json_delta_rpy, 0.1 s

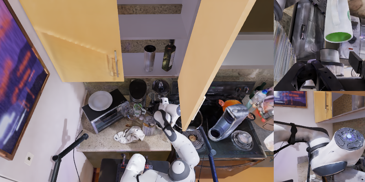R 562 -130 256, 53 58 -62, -78 63 -7, 50. Camera -254 -26 1528, 61 0 -79, 0 -100 0

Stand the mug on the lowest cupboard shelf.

{"arm": {"position": {"x": 1.2, "y": -0.8, "z": -5.2}, "rotation": {"roll": 0.7, "pitch": 0.0, "yaw": 1.2}}}
